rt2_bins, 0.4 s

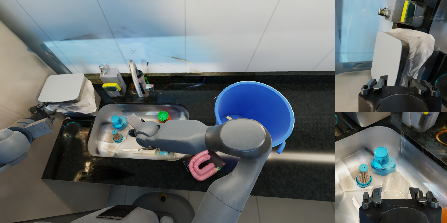R 483 93 16, 40 48 -78, 78 -62 2, 60. L 470 388 266, 76 31 -57, -53 -22 -82, 37. Camera 165 -201 842, 45 13 -89, 7 -99 -10

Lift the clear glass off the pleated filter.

0 129 121 109 127 129 128 206 128 128 128 128 128 128 167
